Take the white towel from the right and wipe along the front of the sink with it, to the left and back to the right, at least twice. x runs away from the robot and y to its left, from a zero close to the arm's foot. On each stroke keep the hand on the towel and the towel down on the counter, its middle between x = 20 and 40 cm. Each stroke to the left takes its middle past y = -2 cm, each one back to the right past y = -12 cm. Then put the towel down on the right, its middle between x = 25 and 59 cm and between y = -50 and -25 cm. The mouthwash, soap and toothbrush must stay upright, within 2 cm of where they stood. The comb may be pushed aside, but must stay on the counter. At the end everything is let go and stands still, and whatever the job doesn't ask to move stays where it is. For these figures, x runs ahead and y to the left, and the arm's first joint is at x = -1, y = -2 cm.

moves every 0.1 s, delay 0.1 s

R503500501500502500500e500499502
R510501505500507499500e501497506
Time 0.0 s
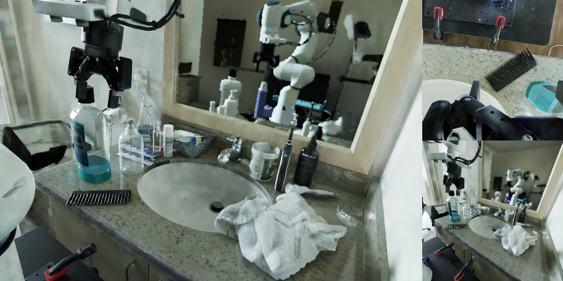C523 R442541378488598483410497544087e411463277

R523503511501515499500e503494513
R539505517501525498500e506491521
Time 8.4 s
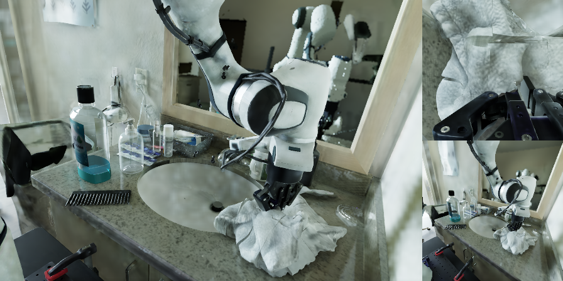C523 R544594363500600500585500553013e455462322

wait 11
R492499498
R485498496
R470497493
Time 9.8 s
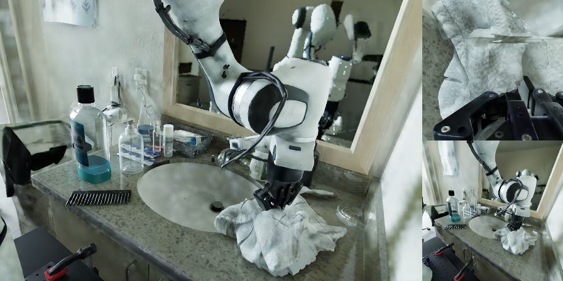C523 R544594363500600500585500553012e455462321

R457497491499499500490
R450496489
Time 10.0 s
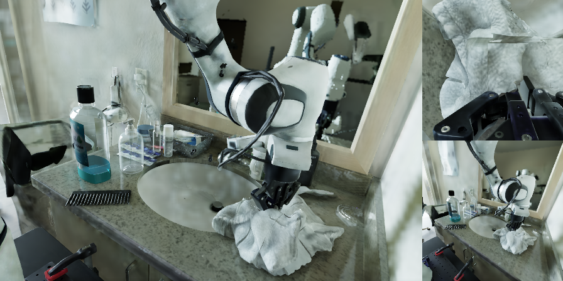C523 R541594363499600500585501553012e453461320

R446497491499495499490
R444498493500492498490
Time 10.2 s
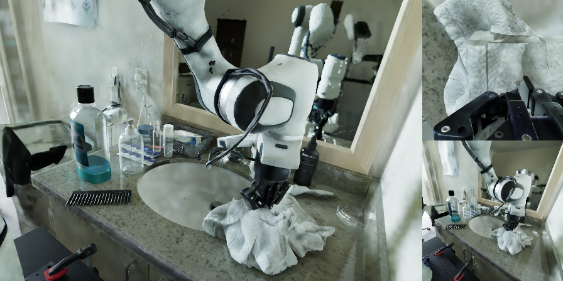C523 R535593362498600500584502554012e449459318

R446499494500490498490
R446500499501487497490
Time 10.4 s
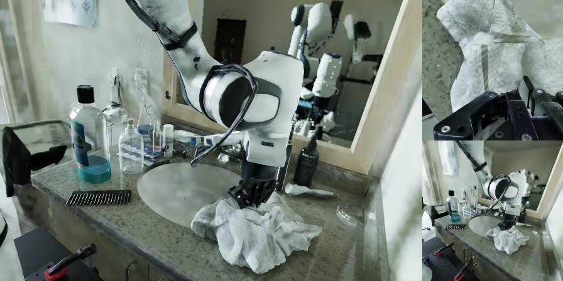C523 R527593361497600499582503558012e445458315

R446502503501485497490
R450503505501485497490
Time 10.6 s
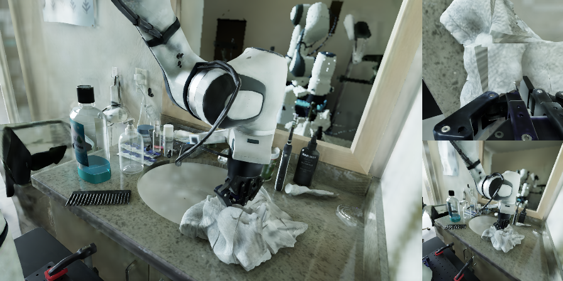C523 R520592362497600499578503562012e440457312

R452503510501484497490
R454503514501483496490
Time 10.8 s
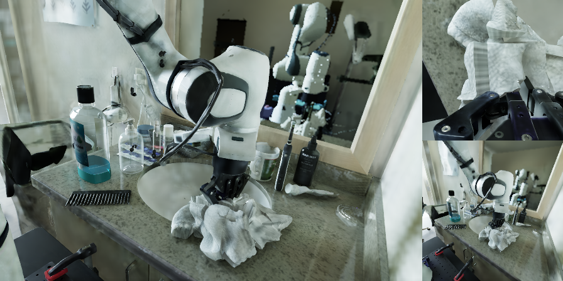C523 R512592363497600499573503568011e436456310

R457503516501483496490
R458502519502483496490
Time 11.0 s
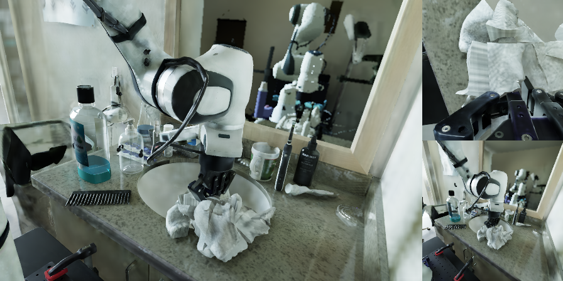C523 R505593366497600499568503574011e433456308

R460501521502483496490
R462500521502484497490
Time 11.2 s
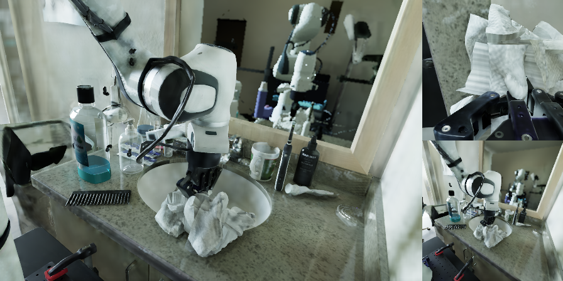C523 R499593369497600498561503579011e431456307

R461500522502483497490
R461500523503483497490
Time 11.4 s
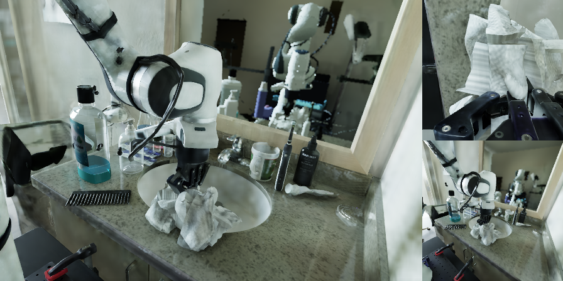C523 R493593372497600498554503584011e429456306

R462500522503484498490
R460500523503484498490
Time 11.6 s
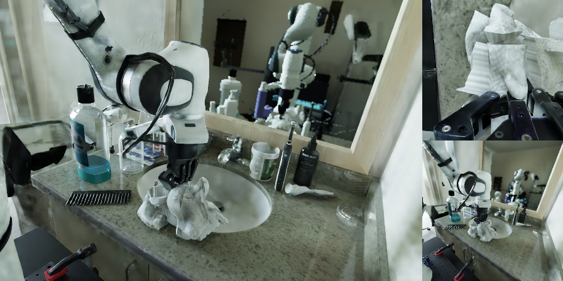C523 R487593376498600497547503588011e428456305

R459501524503484499490
R457502523503485499490
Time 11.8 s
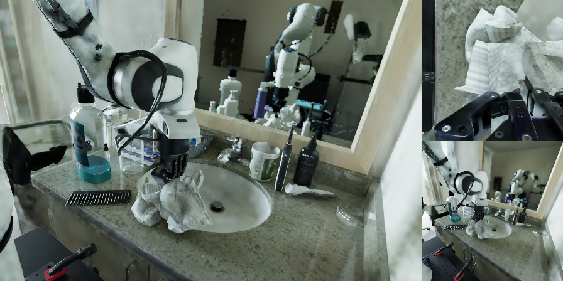C523 R482592379499600497539503592010e426456304

R461502521503489499490
R465503519503493500490
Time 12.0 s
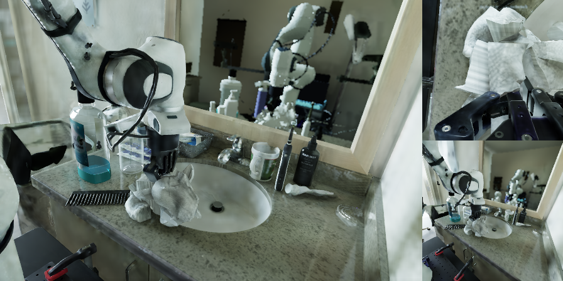C523 R476592383499600497532503595010e426456304

R474502515504496500490
R481502512503499499490
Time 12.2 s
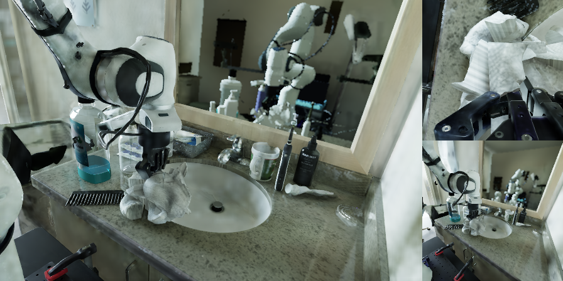C523 R471593385499600497528503596010e425456304

R492502506503501499490
R499502502503502499490
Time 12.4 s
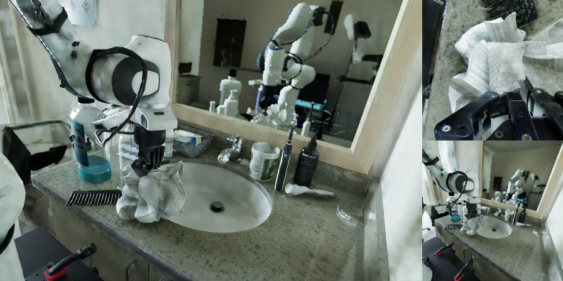C523 R468592386499600497526503597010e425456304

R510502496503502499490
R518502490503502499490
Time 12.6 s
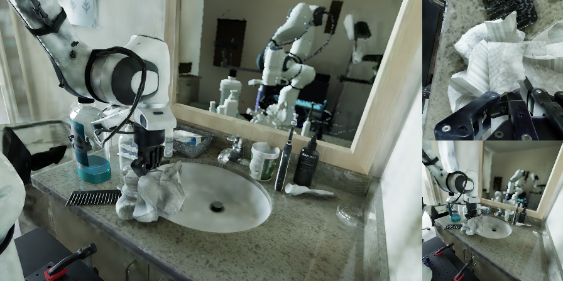C523 R468592387499600497526503597010e425456304

R531502483503502499490
R540502478503501499490
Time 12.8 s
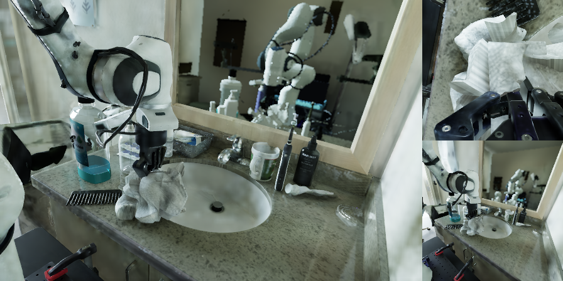C523 R470592385499600497527503596010e425456304

R543502476503500498490
R545502475502499498490
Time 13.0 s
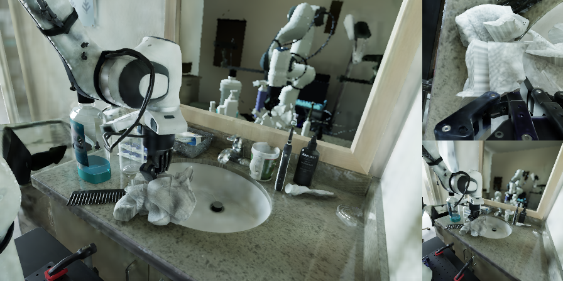C523 R476592382498600498528503596010e426456304

R546502475502499497490
R546502476502499497490
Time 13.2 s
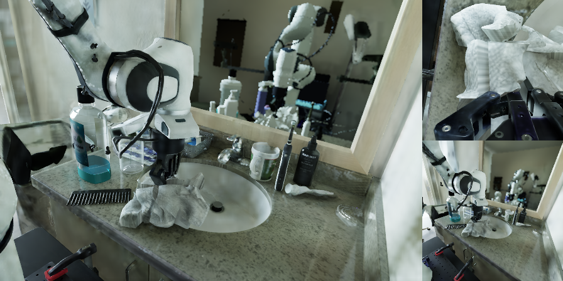C523 R481592378497600499528502596010e426456303

R548502478502499497490
R550502480501499497490
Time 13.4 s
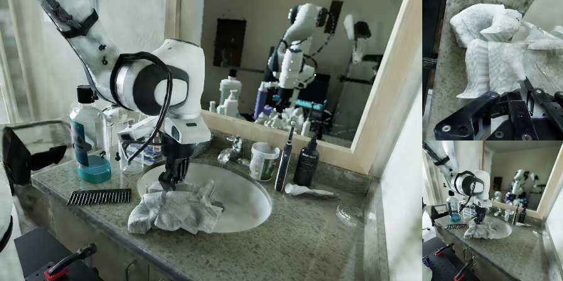C523 R487592374497600499529502596010e427456303

R551503482501498497490
R548504486500498497490
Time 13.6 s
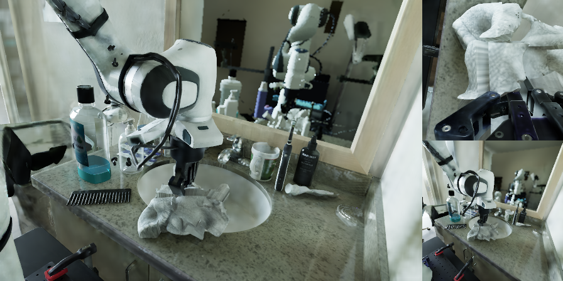C523 R493592371498600500529501596010e428456302

R545505488
R537505492
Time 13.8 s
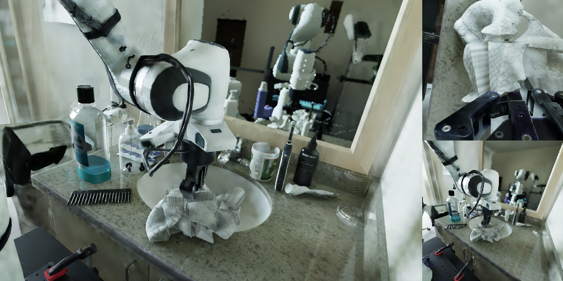C523 R499592368498600500528500596010e430456303

R530505495
R519505499
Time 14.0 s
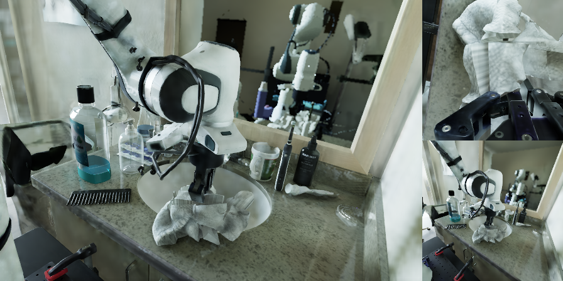C523 R503592367498600500528501596010e431456305

R510504502
R498504505
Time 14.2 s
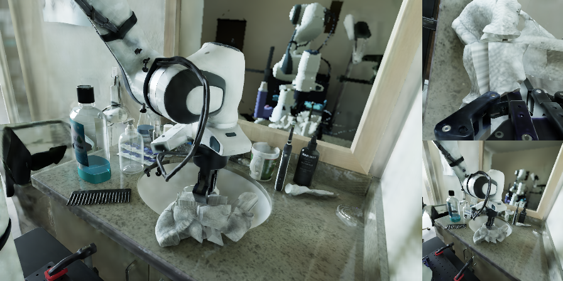C523 R504592366497600500528501596010e432456306

R488503509
R475503515
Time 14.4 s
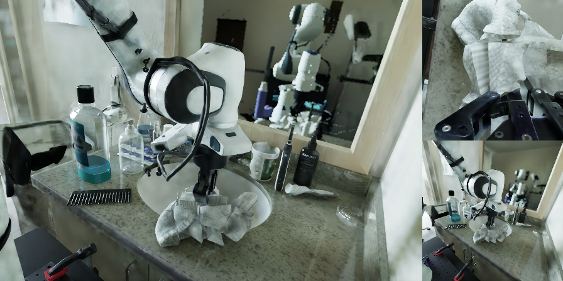C523 R504592367498600500528501596010e432456306

R463503519
R457503519
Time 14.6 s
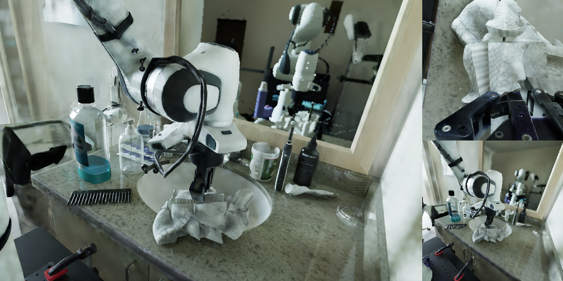C523 R501592369498600499526501596010e432456306

R455502520501502497490
R455501521502502498490
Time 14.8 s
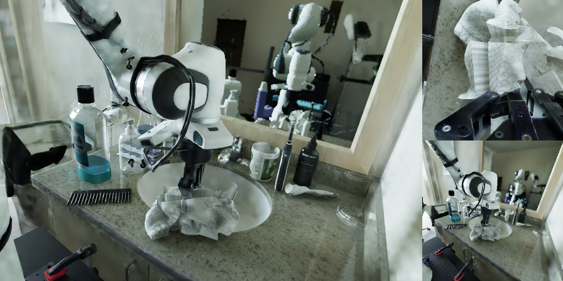C523 R494593372498600498526502597010e430456305

R457500522502502498490
R457499524503503498490
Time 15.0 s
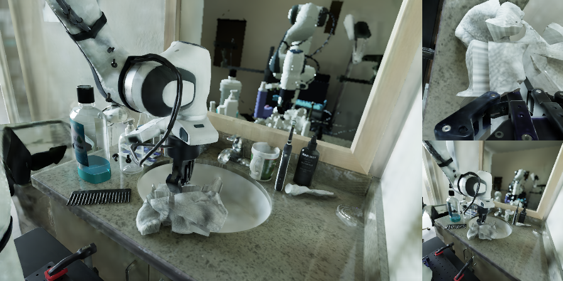C523 R488593375498600497525503597010e428456305

R456500524503503498490
R456501524503503499490
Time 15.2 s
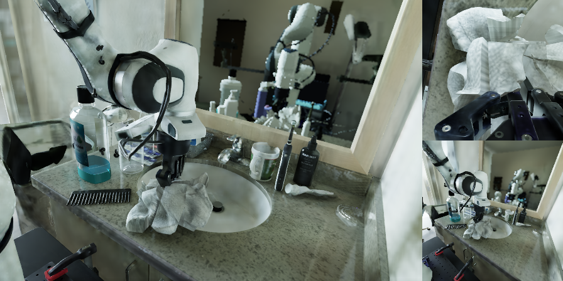C523 R482593379499600498525503597010e427456304

R460501521503503499490
R465502519502503499490
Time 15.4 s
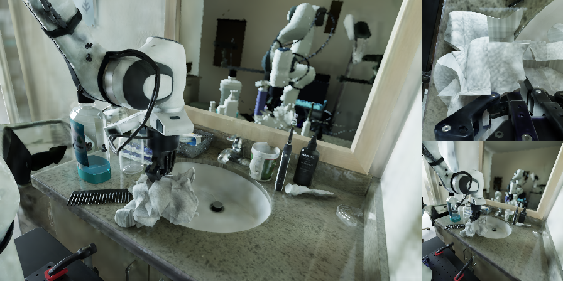C523 R476593383499600498525502597010e426456304

R474501515502503499490
R482501512503502499490
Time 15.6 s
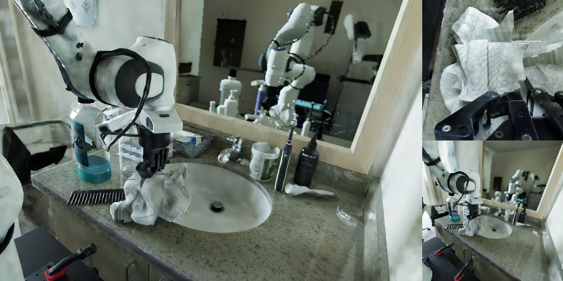C523 R471593385499600498525503597010e425456304

R492501506503502499490
R500501502503503499490
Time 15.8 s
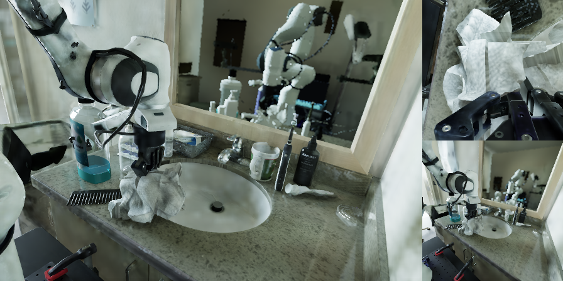C523 R468593386499600497525503597010e425456304

R510501496503503499490
R519501491503503499490
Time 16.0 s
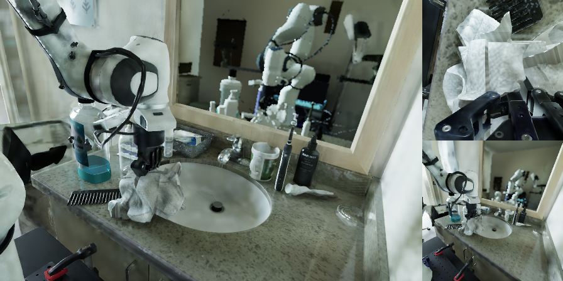C523 R468593386499600497525503597010e425456304

R530501484503503499490
R539501479503501499490
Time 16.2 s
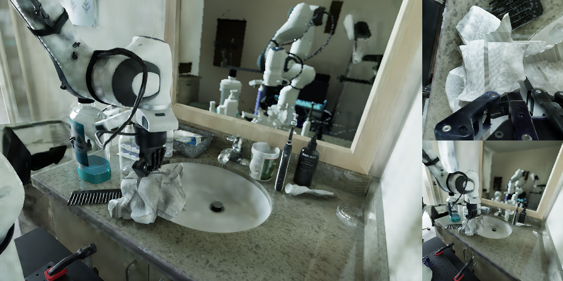C523 R470593385499600498527503596010e425456304

R544501475
R546501474
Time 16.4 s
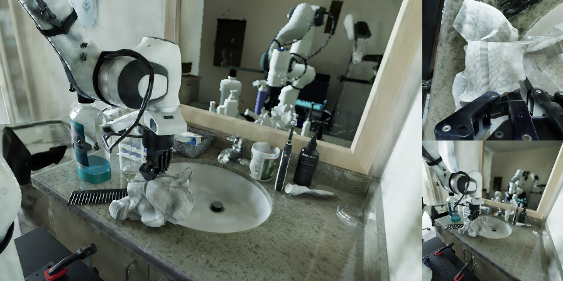C523 R475593382498600498528502596010e426456304

R545501476502499497490
R546501478501499497490
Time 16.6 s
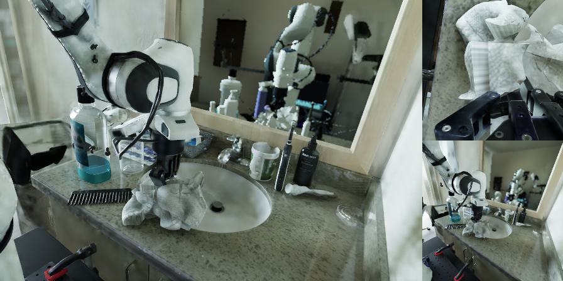C523 R481593378497600499528502596010e426456303

R548501480501499497490
R548501481501499497490
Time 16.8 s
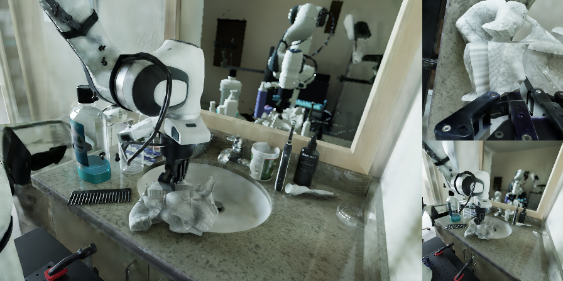C523 R487592374497600499529502596010e427456303

R551502482501499497490
R553504483
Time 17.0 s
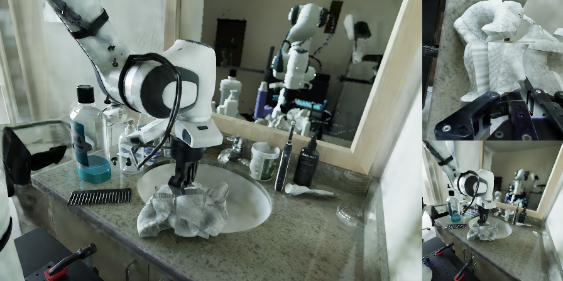C523 R493592371498600500529501596010e428456303

R553504484
R548499489500498497490
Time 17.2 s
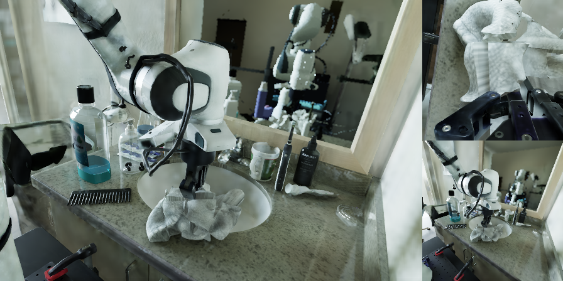C523 R499592368498600500529500596010e430456304

R542494493499498497490
R538474498499499497490
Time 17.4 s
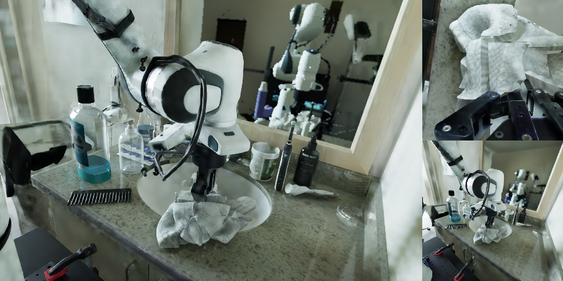C523 R505591366498600501529500596010e432456305

R535456501
R535441499
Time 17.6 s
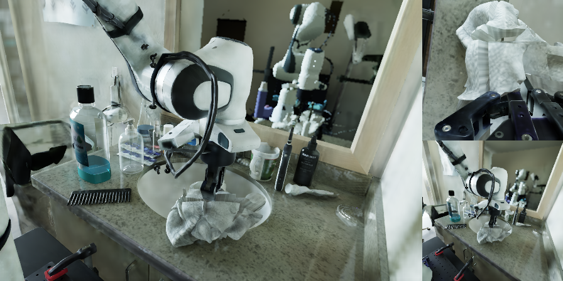C523 R509588366498600501528500596010e432456305

R535432496
R526449494
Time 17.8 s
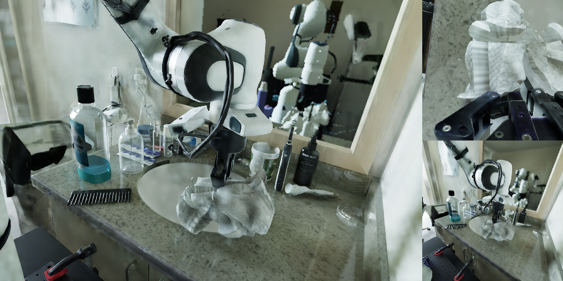C523 R514580367498600501528500596010e431456304

R517470493
R509490494
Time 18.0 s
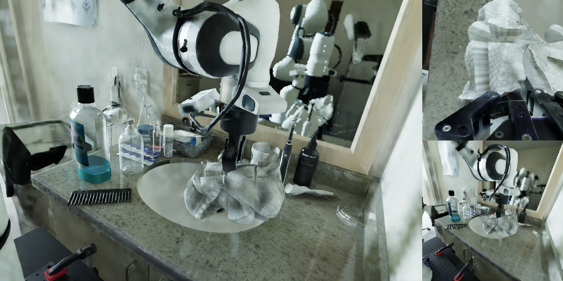C523 R517571367499600501529499596010e429456302

R505500495
R505503495
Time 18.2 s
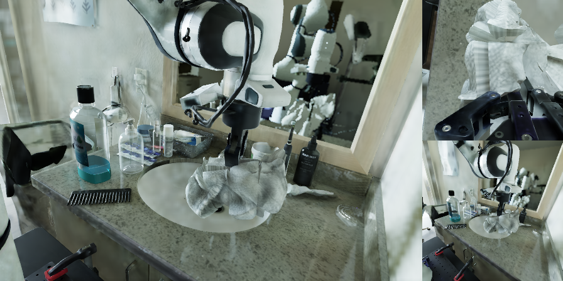C523 R518569367499600502529499596010e429456301

R506502495
R505502496
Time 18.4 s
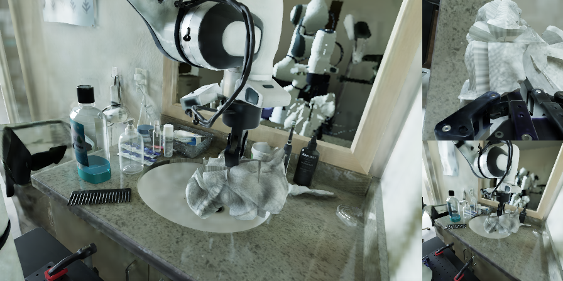C523 R518569366499600501528499596010e429456301

R504502498
R503502499
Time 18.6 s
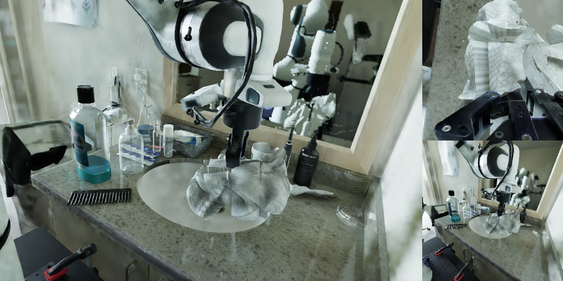C523 R518569366500600500528500596010e429456301

R502501501
R502501501
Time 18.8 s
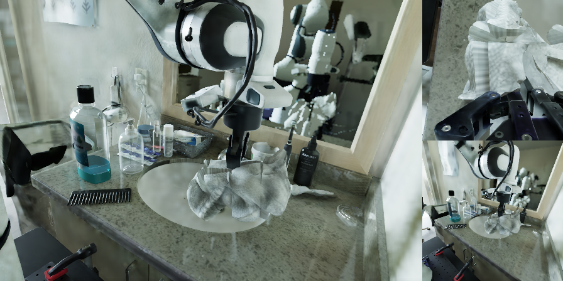C523 R518570365500600500528501596010e429456301

R502500502
R502500502
R502500502
R502500502
R502500501
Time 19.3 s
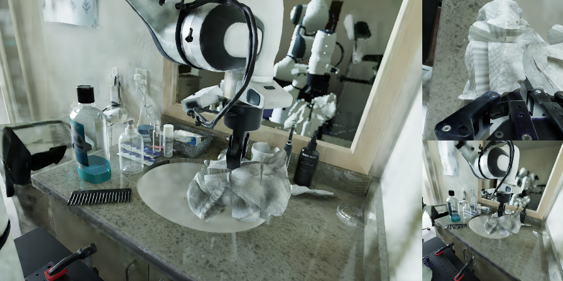C523 R519570365500600500528500596010e429456301

hold
hold
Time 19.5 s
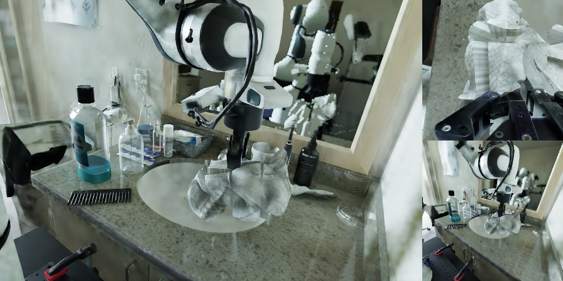C523 R519570365500600500528500596010e429456301

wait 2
R508499496
R515499491
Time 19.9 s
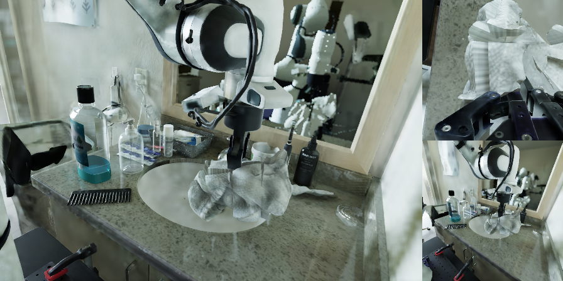C523 R519570365500600500528500596010e429456301

R527500484500501500490
R535501479
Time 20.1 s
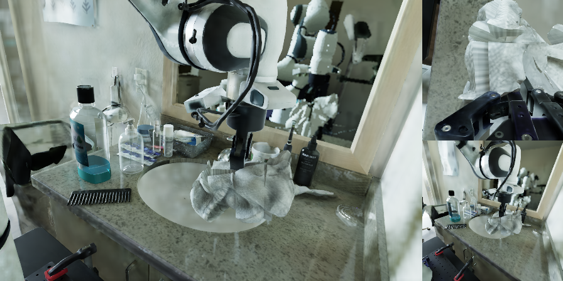C523 R521570364500600500528500596010e430456302

R539504476500502501490
R540506475
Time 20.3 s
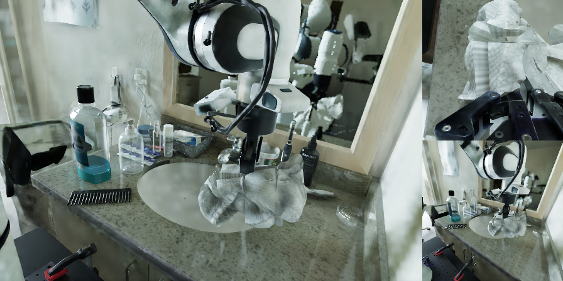C523 R526570360501600500529499596010e432456303

R538510476
R536513478500501501490
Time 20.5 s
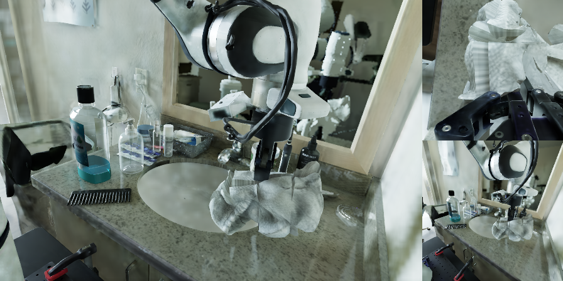C523 R532570355501600500530500595010e435456304

R532519479
R529524480501502501490
